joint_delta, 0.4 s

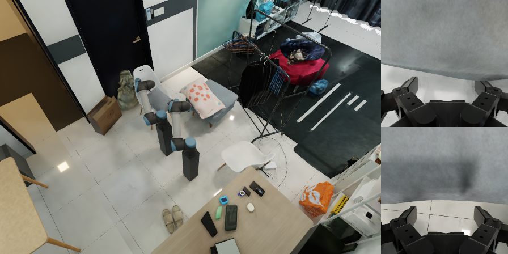R joints -127 -26 80 -162 -74 -40, 304 499 439, -5 41 -91, 99 11 0, 85. L joints -112 -24 64 -121 -111 -209, 242 963 443, 27 -27 -92, -96 -18 -23, 85. Camera -817 -1176 2728, 39 45 -80, 75 -66 0

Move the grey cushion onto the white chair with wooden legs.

R504507485507499504500 L494492520485499495499
